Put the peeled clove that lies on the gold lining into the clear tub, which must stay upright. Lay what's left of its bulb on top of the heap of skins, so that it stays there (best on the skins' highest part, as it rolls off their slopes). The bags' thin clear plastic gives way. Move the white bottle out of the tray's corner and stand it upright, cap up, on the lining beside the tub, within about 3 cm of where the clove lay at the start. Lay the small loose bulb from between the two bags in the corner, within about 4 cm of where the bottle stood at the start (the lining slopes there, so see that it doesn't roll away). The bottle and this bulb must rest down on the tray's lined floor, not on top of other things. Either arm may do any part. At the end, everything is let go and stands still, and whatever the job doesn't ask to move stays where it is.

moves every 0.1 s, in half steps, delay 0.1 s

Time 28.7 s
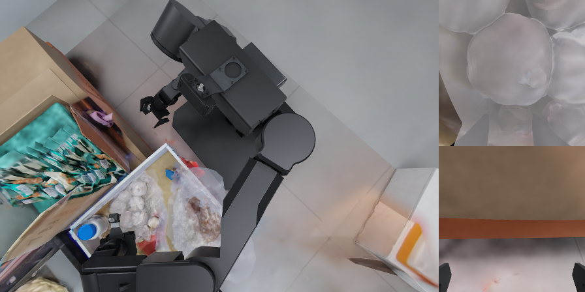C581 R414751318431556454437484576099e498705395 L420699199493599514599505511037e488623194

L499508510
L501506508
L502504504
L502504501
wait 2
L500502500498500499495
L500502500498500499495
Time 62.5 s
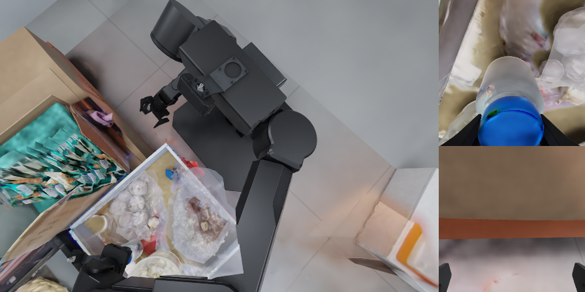C581 R414751318431556454437484576099e498705395 L427676189500600496533504594046e501601192

L506520505
L505514504498500499490e502516494
L503514503e504518493
L499514507
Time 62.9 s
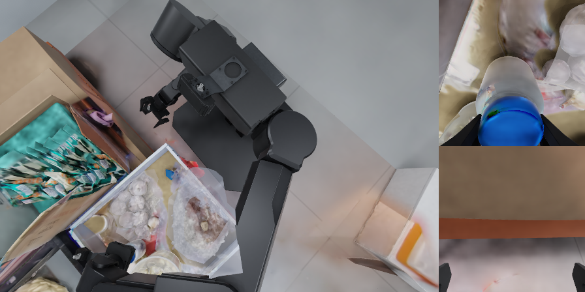C581 R414751318431556454437484576099e498705395 L429681189502600494532505595046e501603191

L496510507
L498510506
L498508506
L499508504
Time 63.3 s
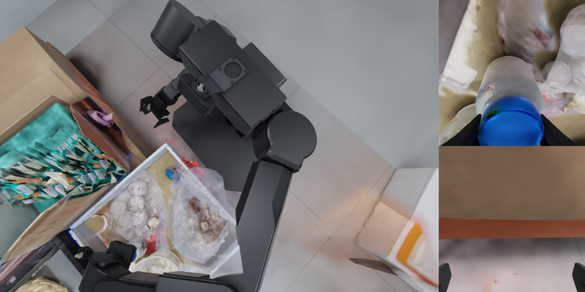C581 R414751318431556454437484576099e498705395 L429681189501600494532505595046e501604191

L499508504
L499508504
L499508504
L499508504
L499508504
L500508503
L500506503
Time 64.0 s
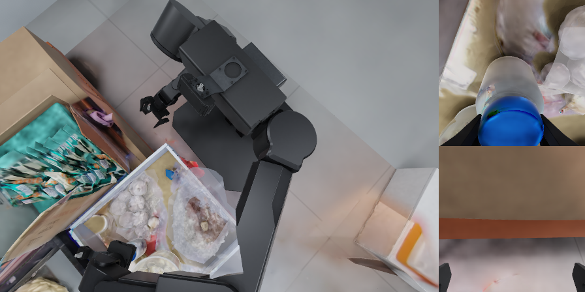C581 R414751318431556454437484576099e498705395 L428681189501600495532505595046e501604191

L500506503
L500506503
L500506503
L500506503
L502506501
L502506501
L500506503
L500504503
L500506503
L500504503
L500506503501500498517
L500506503501500498517
L502506501501500498513
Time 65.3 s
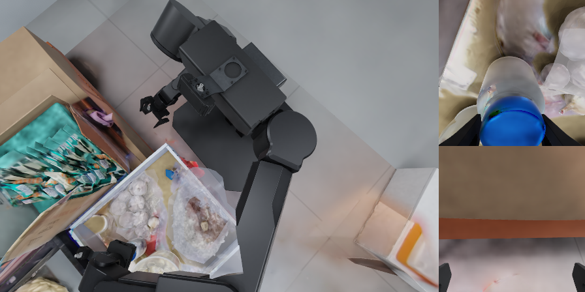C581 R414751318431556454437484576099e498705395 L429683190502600496532504595060e501604190

L498492499
L497488497
L497490497
L497492497
L497484497
L497476497
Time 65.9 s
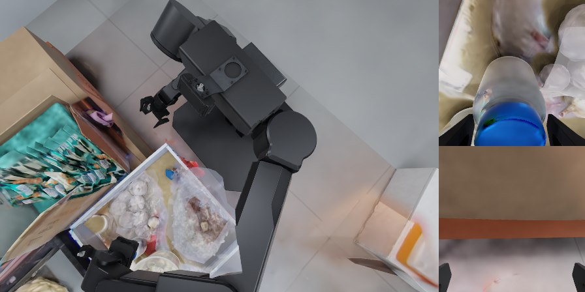C581 R414751318431556454437484576099e498705395 L429683189502600495532504595062e501604190

L500448503499490507500
L502424510501478514500
L518438528505476519500
L529470537506474521500
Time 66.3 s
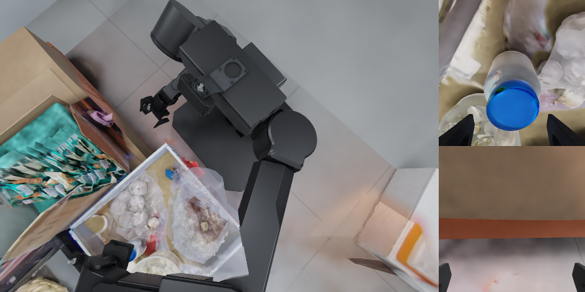C581 R414751318431556454437484576099e498705395 L429671190494600494517507598062e506600190

L546500554508476515495
L550508565508476515495
L550502571506478518494
L552500572506478518500
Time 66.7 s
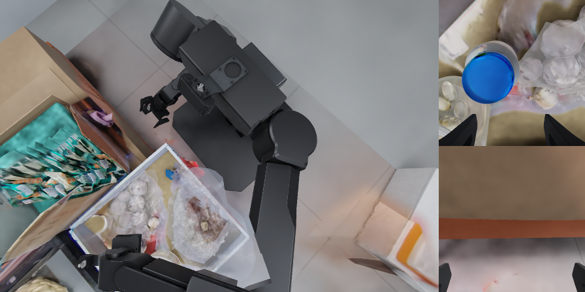C581 R414751318431556454437484576099e498705395 L437672198483598494492504600056e517599187

L549508569507478516500e545528480
L542512561506478518500e536540478
L535536555508482515500
L531550547508488509500
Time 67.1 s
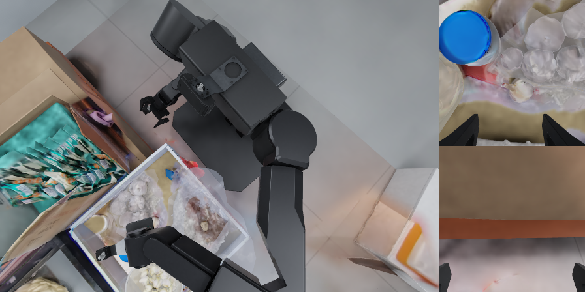C581 R414751318431556454437484576099e498705395 L444674207471595491472500596054e523603184

L521540534506494505500
L512532517506496502500
L500528503505496504500
L500530500504496501500
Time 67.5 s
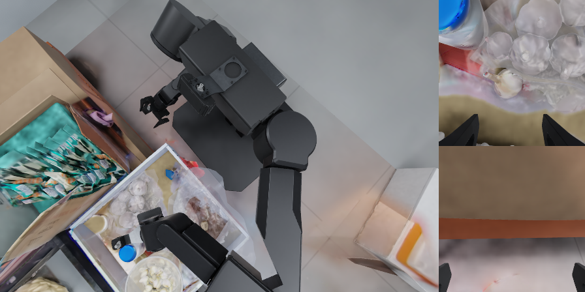C581 R414751318431556454437484576099e498705395 L446681211467594492469497595054e523609182

L501526498503494500500
L498520496502494501500
L496518499
L496518499503496503500
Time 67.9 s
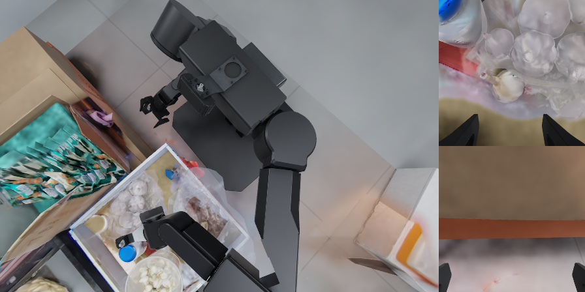C581 R414751318431556454437484576099e498705395 L446685211467594492467496594054e522612181

L495516496e501526496
L498518499
L497510497
L497504495
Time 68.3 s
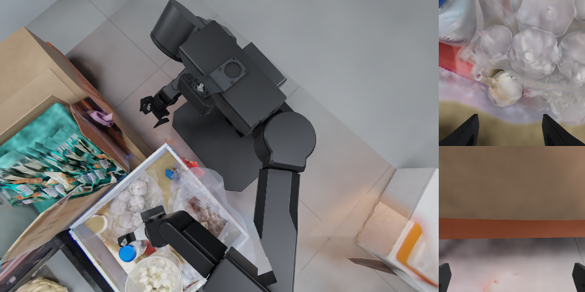C581 R414751318431556454437484576099e498705395 L446688211467594493466495594054e522615181

L497500495
L498500496
L497500497
L497500497
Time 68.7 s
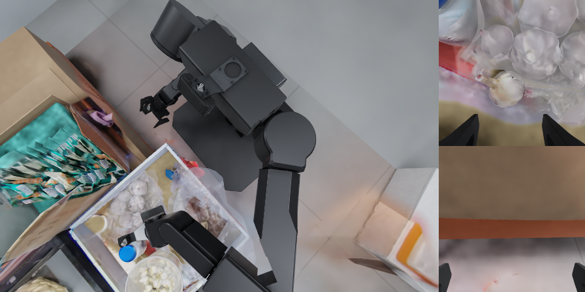C581 R414751318431556454437484576099e498705395 L446687211467594493466495594054e522615181

L498502496
hold
hold
hold
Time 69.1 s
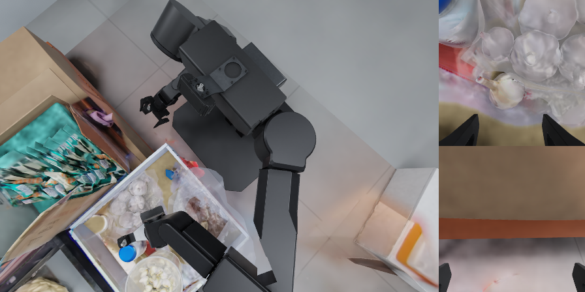C581 R414751318431556454437484576099e498705395 L445688211467594493465494594054e522616181

hold
L497520495
L491534492
L494542492
L494534495
L496528499
